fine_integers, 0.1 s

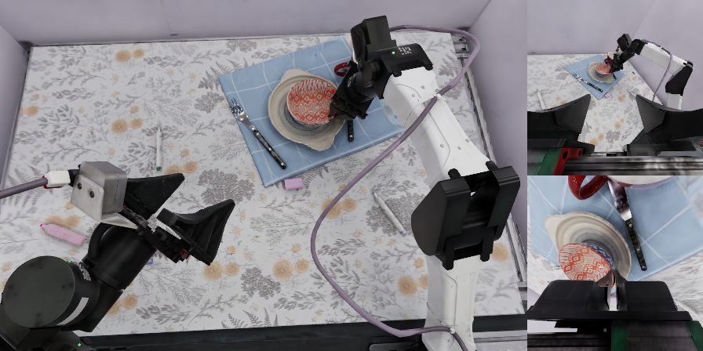R 518 -180 60, 33 10 -94, -48 -84 -26, 5. L 273 80 309, 81 -58 -10, -51 -76 40, 93. Camera 146 1 746, 32 -2 -95, -4 -100 0
51848,-18000,5972,-28074,7974,-4383,513,27263,7954,30886,19236,-2079,15207,9300

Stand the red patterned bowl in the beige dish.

52650,-17511,5724,-27732,7904,-4640,0,27263,7951,30906,19229,-2080,15211,9300
